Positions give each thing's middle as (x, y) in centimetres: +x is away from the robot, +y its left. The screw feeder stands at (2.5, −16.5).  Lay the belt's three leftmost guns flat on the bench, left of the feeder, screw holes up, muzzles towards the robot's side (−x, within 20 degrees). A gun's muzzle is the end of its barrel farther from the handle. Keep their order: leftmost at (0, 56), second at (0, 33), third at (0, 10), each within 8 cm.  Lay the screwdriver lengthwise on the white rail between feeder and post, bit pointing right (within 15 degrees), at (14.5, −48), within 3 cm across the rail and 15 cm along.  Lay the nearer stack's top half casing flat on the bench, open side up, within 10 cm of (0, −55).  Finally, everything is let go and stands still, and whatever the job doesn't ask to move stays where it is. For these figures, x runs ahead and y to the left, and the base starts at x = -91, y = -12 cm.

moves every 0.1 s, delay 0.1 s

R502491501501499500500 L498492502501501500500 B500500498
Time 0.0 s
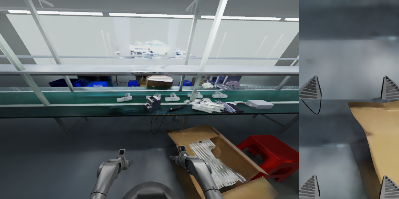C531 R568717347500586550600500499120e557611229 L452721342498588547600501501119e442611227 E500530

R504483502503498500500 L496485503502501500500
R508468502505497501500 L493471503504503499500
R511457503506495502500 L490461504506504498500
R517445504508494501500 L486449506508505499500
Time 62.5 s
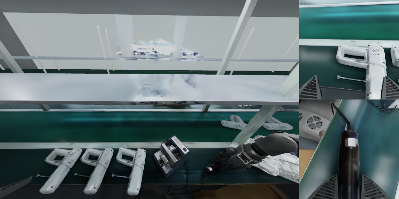C530 R614665313468594512465477591039e634556225 L353628286484570570599510512118e422547166 E500530

R500500500500500500466
R500500500500500500466
R500500500500500500466
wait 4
R500494501
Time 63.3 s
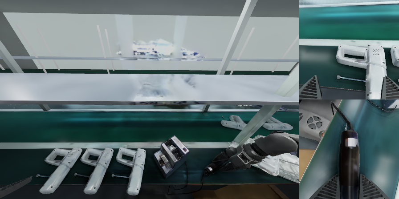C530 R614665313468594512465477591035e634556225 L353628286484570570599510512118e422547166 E500530

R500489501
R493486514504503502490
R487486524507506503490
R480489542509511503490e496514495
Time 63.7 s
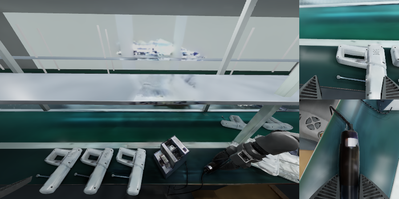C530 R613662315468594514467475591035e634557224 L353628286484570570599510512118e422547166 E500530

R476492556511514503490e496516501
R481492565506516502490
R489493563498516500490
R497494548496511498490
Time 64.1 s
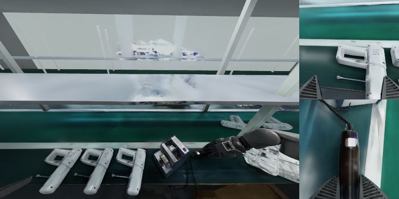C530 R605661334469591527488468594035e633560228 L353628286484570570599510512118e422547166 E500530

R501494534497506498490e502495535
R500498521497504499490e500508522
R501487531500504499490
R499483535503503500490
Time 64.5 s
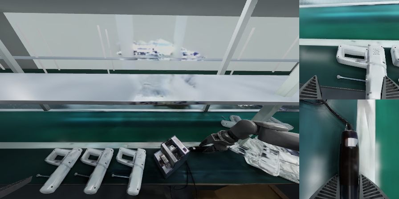C530 R605665341474594521496477597035e634558241 L353628286484570570599510512118e422547166 E500530

R500487527502502500490e498511513
R499493520e496519508
R498496520502502501490
R498501512
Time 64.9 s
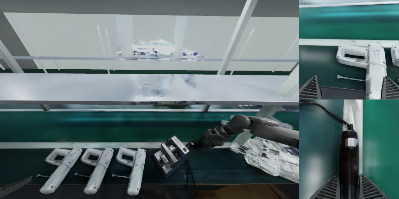C530 R605664347475594521498478597035e633563245 L353628286484570570599510512118e422547166 E500530

R499502509
R500501505e493518498
R499499503e494516497
R497499502
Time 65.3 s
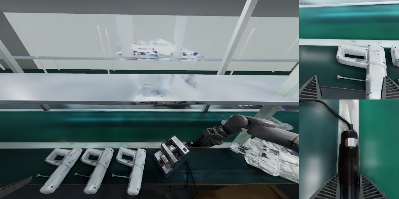C530 R605665350475594522499477597035e632568246 L353628286484570570599510512118e422547166 E500530

hold
R500498502
R500498502
R500498502
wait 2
R500499501501500500527
R500499501501500500527
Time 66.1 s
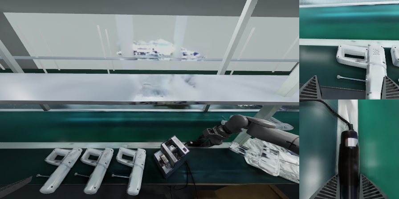C530 R605664350474594523500477597035e631570246 L353628286484570570599510512118e422547166 E500530

R499502498500500500525
hold
hold
hold
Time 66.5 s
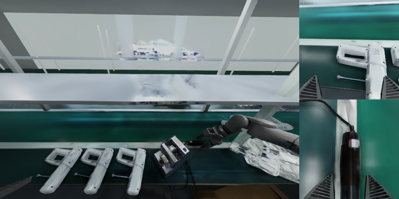C530 R605664350474594523500476597060e631569245 L353628286484570570599510512118e422547166 E500530

hold
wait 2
R501498500
R501497500502500500500
R502494500504500500500e496510486
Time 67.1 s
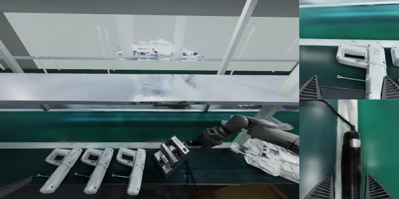C530 R605664350474594524500475597060e631570244 L353628286484570570599510512118e422547166 E500530

R501495494504499500500e494515480
R499493489508499501500
R501489487511499501500
R512490475508505503500
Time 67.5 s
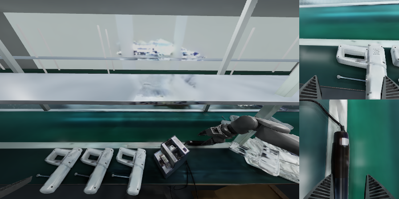C530 R607656353475590536500463593060e629573236 L353628286484570570599510512118e422547166 E500530

R523484471506511505500
R538482467500520507500
R548482464494526509500
R555481469492527510500
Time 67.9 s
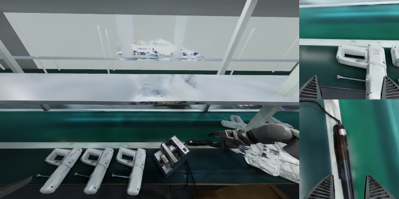C530 R620647344478586547521457588060e625576219 L353628286484570570599510512118e422547166 E500530

R556482472493525510500
R560483476493524509500e509481496
R562485478492523508500e515474502
R564489479490520506500
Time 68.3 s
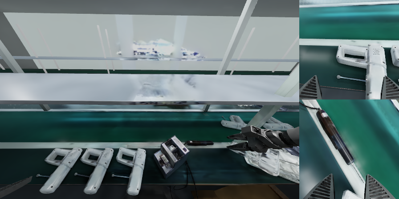C530 R643638334482587546556470577060e626574216 L353628286484570570599510512118e422547166 E500530

R564488481491519507500
R558486487493517506500
R552486490494515505500e514473521
R537489494496511504500e512473516
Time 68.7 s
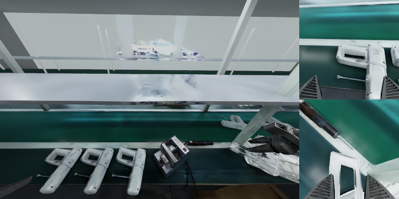C530 R667633326485591540576485563060e631566223 L353628286484570570599510512118e422547166 E500530

R527497492496507501500
R513499496498503500500
R503499499
R500499500
